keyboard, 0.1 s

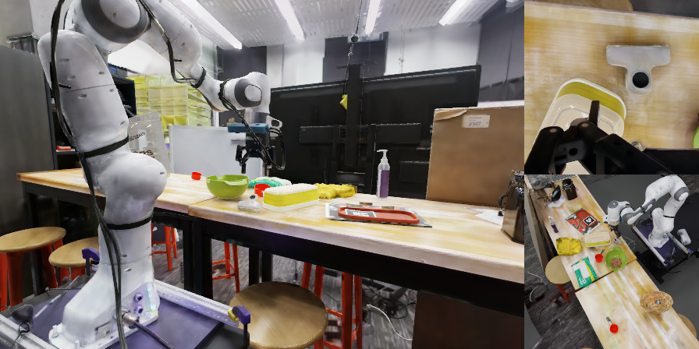R -26 120 912, -3 100 -2, -90 -2 43, 89. Camera 239, 0 13 99, 100 -1 0

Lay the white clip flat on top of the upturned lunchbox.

> f16
